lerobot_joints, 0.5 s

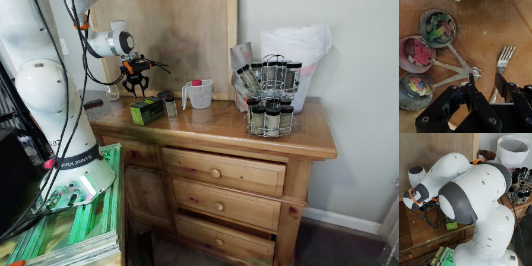R joints 18 5 47 -137 -6 146 -24, 218 471 75, 2 9 -100, -100 -7 -2, 38. Camera 206 -599 347, 26 85 -46, 94 -34 -9
{"j1.pos": 17.8, "j2.pos": 5.3, "j3.pos": 46.7, "j4.pos": -137.3, "j5.pos": -5.7, "j6.pos": 145.6, "j7.pos": -24.4, "grip.pos": 44}

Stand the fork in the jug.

{"j1.pos": 19.9, "j2.pos": 7.2, "j3.pos": 48.1, "j4.pos": -143.8, "j5.pos": -11.0, "j6.pos": 150.7, "j7.pos": -8.3, "grip.pos": 44}
